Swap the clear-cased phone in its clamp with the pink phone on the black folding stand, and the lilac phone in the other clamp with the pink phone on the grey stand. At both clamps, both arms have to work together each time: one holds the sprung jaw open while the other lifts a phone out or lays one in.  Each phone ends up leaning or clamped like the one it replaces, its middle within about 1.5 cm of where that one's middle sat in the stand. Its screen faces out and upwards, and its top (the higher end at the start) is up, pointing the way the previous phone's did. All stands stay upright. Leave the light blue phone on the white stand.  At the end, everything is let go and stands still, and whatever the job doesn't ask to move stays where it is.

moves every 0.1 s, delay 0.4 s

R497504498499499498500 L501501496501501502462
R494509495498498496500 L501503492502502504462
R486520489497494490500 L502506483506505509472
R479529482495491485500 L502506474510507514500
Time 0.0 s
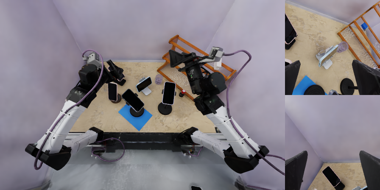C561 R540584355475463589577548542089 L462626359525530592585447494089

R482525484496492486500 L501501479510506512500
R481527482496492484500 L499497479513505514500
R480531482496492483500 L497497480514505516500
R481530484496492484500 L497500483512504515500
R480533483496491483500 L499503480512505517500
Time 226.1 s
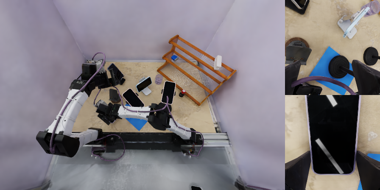C561 R441708317456584531557500582075 L454653358535566567591459493088

R505511497499500497500
R508512496499500496500
R508512497498500495500
R508511498499500496500
R505507499499500497500
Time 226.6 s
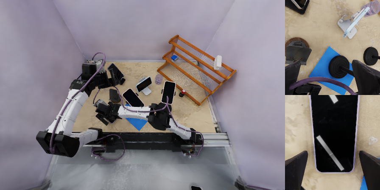C561 R438707318452582532557502582088 L454653358535566567591459493088

R504503498
R504497498
R505492497
R507479495
R510466492
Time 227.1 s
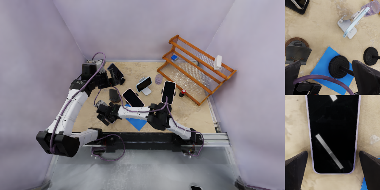C561 R440709318455583531557501582088 L454653358535566567591459493088

R515454486501500501500
R518442481502500503500
R515440480503500504500
R515440475504499505500
R518447473504500504500
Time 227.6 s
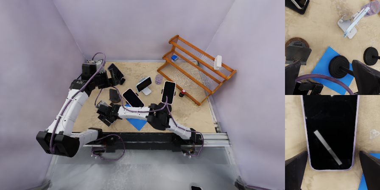C561 R444710317459586530557499582088 L454653358535566567591459493088

R523459474503500502500
R527464473503501501500
R529466472502501500500
R530468474
R531468473502501500500 L498502498499498500500
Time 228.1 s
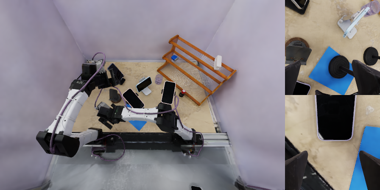C561 R450697309459586531556497583088 L454653358535566567591459493088

R533469472502501499500 L496504496497497500500
R532471474 L495506495497496500500
R535473473501502498500 L490511490493492501500
R538475473500502497500 L485517485490488501500
R537477476500502497500 L482520482488486502500
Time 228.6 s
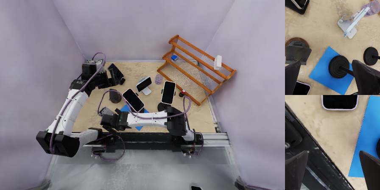C561 R461692298462587532554493584088 L454653358535566567591459493088

R540478476499502495500 L479524478486484503500
R542480476499502494500 L479526476485482503500
R541481478499502494500 L479526476485483503500
R545482479499501493500 L478528474484481504500
R548482480498501492500 L478529472483480504500
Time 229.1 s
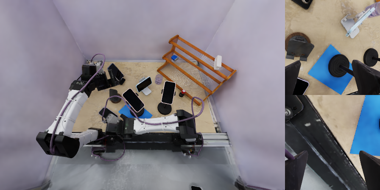C561 R473688288468589531553490584088 L451656356530569566591458502088

R543483484498502493500 L480526474484482504500
R537485486498502495500 L481529470483480505500
R531487487498502496500 L481531467482479505500
R523490490498502497500 L480536462480477506500
R516490493 L481537459479476506500
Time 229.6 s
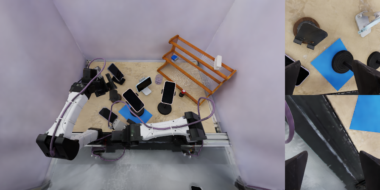C561 R488684279478593529551486585088 L446664349517580558588462527088

R511490496 L483537458479476507500
R508490496 L485536457479477507500
R507490496 L486536455479478508500
R507490496 L486536454478478508500
R506491496 L487536456479480508500
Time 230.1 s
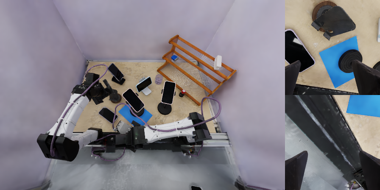C561 R494683277483594529552483584088 L441674340502590544579472554088

R504493497 L487534459480482508500
R503498498 L488528465484486508500
R501502499 L490525471487490507500
R500503500 L491521477490494507500
R499503500 L491520480491496507500
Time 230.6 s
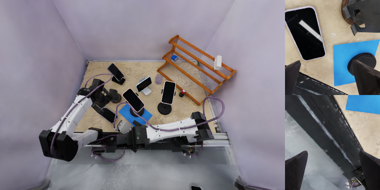C561 R495681276481594528552485584088 L439684329493596526567486573088

R499502500 L491518483493497506500
R499502500 L492516486494498506500
R499502500 L492512488495499506500
R499502500 L492511489496499506500
R499502500 L492512490496499506500
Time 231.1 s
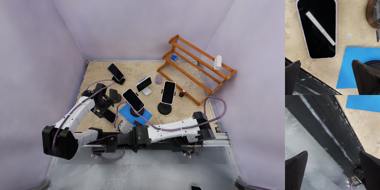C561 R496680276481594528552486584088 L439692323489598514559495581088

R499502500 L492514489496500506500
R499502500 L492511489496500506500
R499502500 L493508490496500506500
R499502500 L493505490496500506500
R499502500 L493505490496500506500
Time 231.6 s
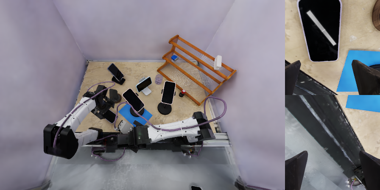C561 R496680276481594528552486584088 L438696322488598513557496582088

L492505489496500506500
L492505489495500506500
L493504489495500505500
L494502491496500503500
L496501493497500502500
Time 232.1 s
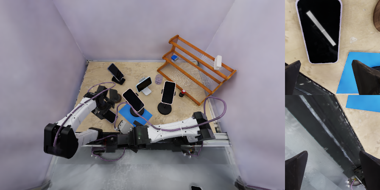C561 R496680276482594528552485584088 L438697322488598513557496582088

L497500494
L499500496
hold
hold
hold
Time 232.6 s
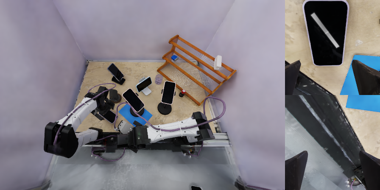C561 R496681276482594528552485584088 L437698320483598510557501582088

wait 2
L501504501
L502510502
L503517502
L504520505
L505520508503500500500
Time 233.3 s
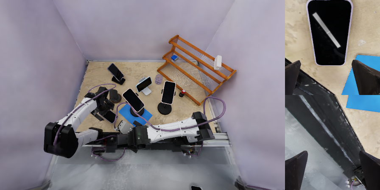C561 R496681276482594528552485584088 L436698319483598509557502582088

L505515510504499500500
L505512511504499499500
L503510511504499499500
L502511509503499500500
L502511507
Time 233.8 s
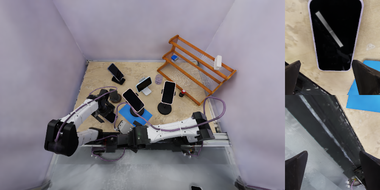C561 R496681276482594528552485584088 L437705317482598506558505581088

L502508507
L502508508
L501508506
L501506506
L501504506
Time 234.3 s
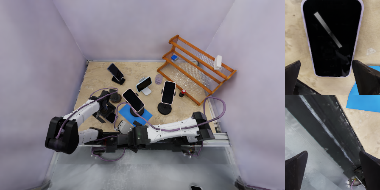C561 R496681276482594528552485584088 L437708318483598508558503582088

L501502507
L501502506
L501502505
L501502505
L501501504
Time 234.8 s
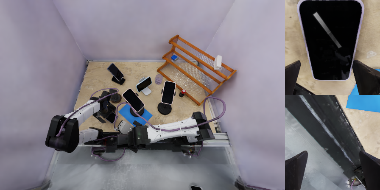C561 R496681276482594528552485584088 L437710318483598508557503582088

L500501503
L500500502
hold
hold
hold
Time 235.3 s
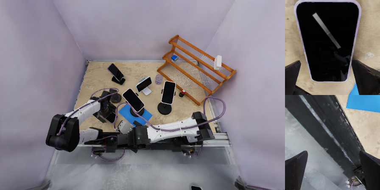C561 R496681276482594528552485584088 L438710319482598509557503582088

hold
L500501500
L500502500
L500502500500500500460
L500502500500500500460
L500501499500500500460
L500501500500500500460
L500501499500500500460
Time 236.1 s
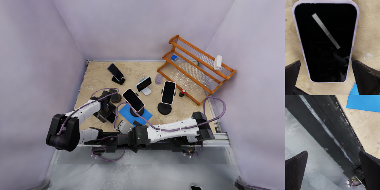C561 R496681276482594528552485584088 L438710320482598509557502582078

L500501499500500500460
hold
hold
L500497500
L500493501501500500490
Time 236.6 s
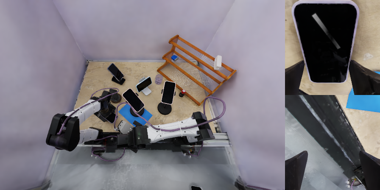C561 R496681276482594528552485584088 L438710320482598510557502582075

L499483502
L499472503503501500490
L494462504507504502490
L489454508512507504490
L485453511516511506490
L483456511518515509490
L485461513518518510490
L488463517519519511490
L493465521519520512490
L497467525520521512490
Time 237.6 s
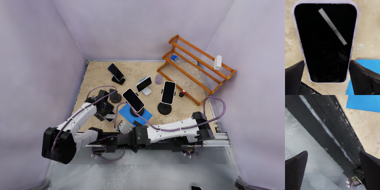C561 R496681276482594528552485584088 L435699320481595524562493578075

L501467530521522512490
L503467534522522511490
L504467535522522511490
L506468536522523510490
L508468537523524510490
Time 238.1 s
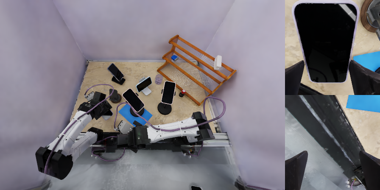C561 R496681276482594528552485584088 L433691324479586546579487560075

L510467538523524509490
L512465540524525508490
L515462541525527507490
L517461541526528506490
L516460541527527505490
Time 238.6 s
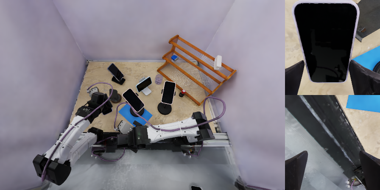C561 R496681276482594528552485584088 L433685331483575564591487539075

L517461540527527504490
L518461539527526504490
L520463538527526503490
L521464538527526503490
L520470535524522502490
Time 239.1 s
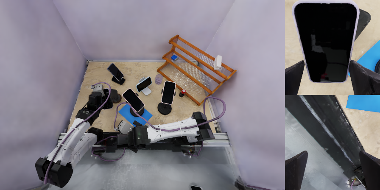C561 R496681276482594528552485584088 L436682340499561579599491508075

L518472532522517501490
L516472528520513500490
L514470526519510499490
L512468524518509499490
L510470523517507499490
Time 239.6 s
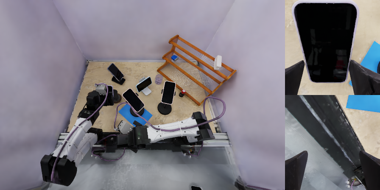C561 R496681276482594528552485584088 L439682347513552584599495488075

L509472522516506499490
L508473521516505499490
L508472519515505499490
L507469518515505498490
L507467517515505498490
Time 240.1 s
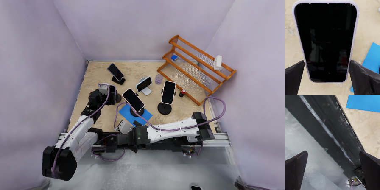C561 R496681276482594528552485584088 L442685351518550585598496481075

L507467516514505498490
L507468515514505499490
L506469514513505499490
L506470514513504499490
L504473512511503499490
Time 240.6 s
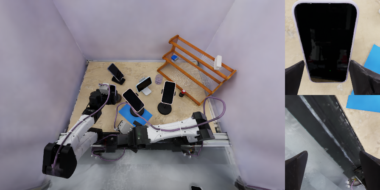C561 R496681276482594528552485584088 L442686352519548585598496481075

L502477510509501499490
L501481508507500499490
L500486506505500499490
L500491504
L500496502
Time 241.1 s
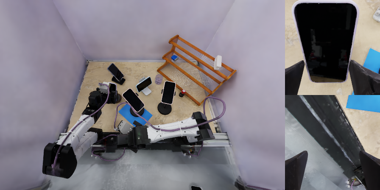C561 R496681276482594528552485584088 L444683354522543588597497476075

hold
L500502499
L500503499
L500503499
L500503499
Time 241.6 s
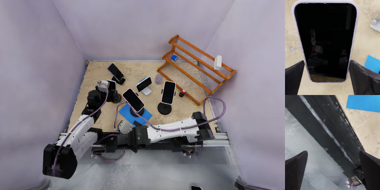C561 R496681276482594528552485584088 L444678356523537590597498476075

L500503499
L500503499
L500503499
L500503499
L500502499
L500505500
L501508502
L502513505
L503516507
L502513506
L500514503
L500514500
L500517498
L500515497
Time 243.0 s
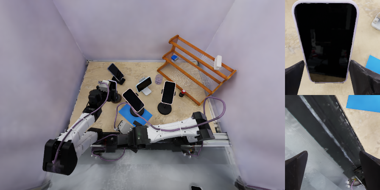C561 R496681276482594528552485584088 L444681358523539589597498476075

L499514495
L499514494
L499513494
L499514494
L499513494
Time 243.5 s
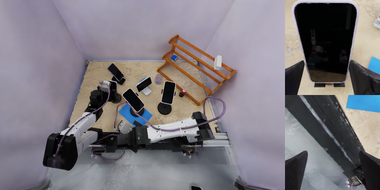C561 R496681276482594528552485584088 L444684359523538590597498476075

L499512494
L499513494
L499512494
L499511495
L499511495
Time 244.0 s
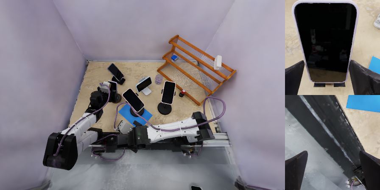C561 R496681276482594528552485584088 L444685358523537590597498476075

L499511495
L499511495497499500490
L500511495496499500490
L500510495496500500490
L500505497
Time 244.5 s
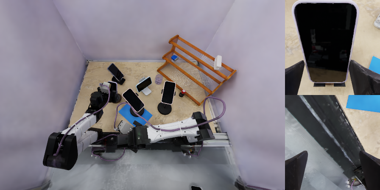C561 R496681276482594528552485584088 L444685358523535591597498476075

L500503498
L499502499
L499502499
L499502499
L500502499
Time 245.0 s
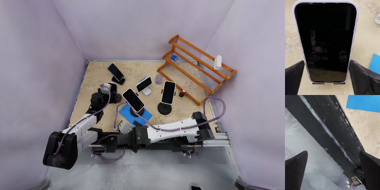C561 R496681276482594528552485584088 L444687357523537590597498476075

L500501499
L500501499
hold
L500502499
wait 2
L500501499499500500515
L500501499499500500515
L500501499499500500514
hold
L501496502
L501495503
L500495503
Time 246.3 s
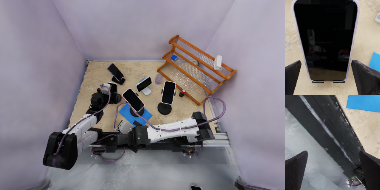C561 R496681276482594528552485584088 L444688356523539589597497476087

L499495503
L500495503
L500493499
L499491495
L495487486
L494487477
L494487474496501501500
L494488476493501502500
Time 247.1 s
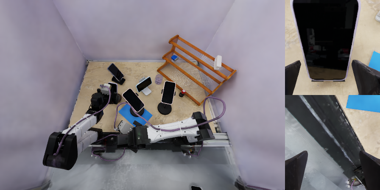C561 R496681276482594528552485584088 L444687356523538590597497476088

L495495483490501502500
L497500488489501502500
L498509490490501502500
L498513491492501502500
L499511494494501501500
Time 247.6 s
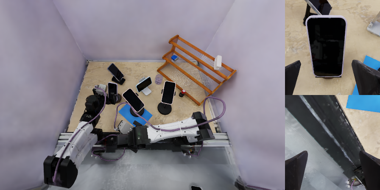C561 R496681276482594528552485584088 L443673351523529593597498476088

L499509495495501501500
L499508497496501501500
L499506497497501501500
L499505498
L500503499
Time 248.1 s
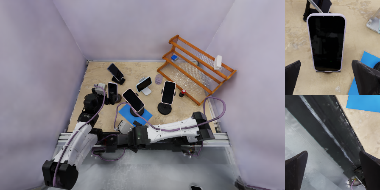C561 R496681276482594528552485584088 L443674349523534591597497477088

hold
hold
hold
hold
hold
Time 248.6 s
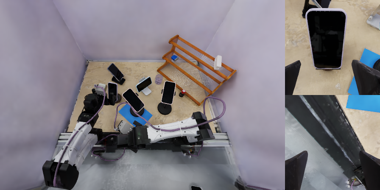C561 R496681276482594528552485584088 L442676348523537590597497476088

hold
hold
hold
hold
hold
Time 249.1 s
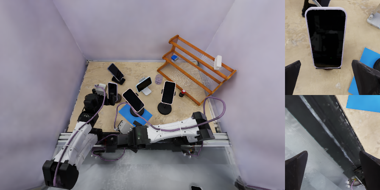C561 R496681276482594528552485584088 L442676348524538590597497476088

hold
hold
hold
hold
hold
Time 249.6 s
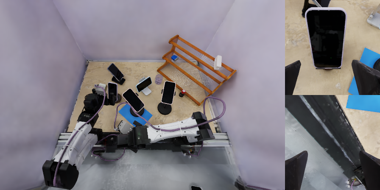C561 R496681276482594528552485584088 L442676348524538590597497476088

hold
hold
hold
hold
hold
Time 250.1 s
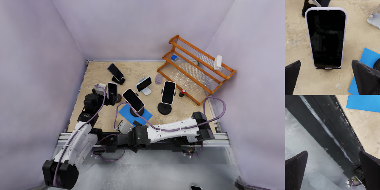C561 R496681276482594528552485584088 L442676348524538590597497476088

done
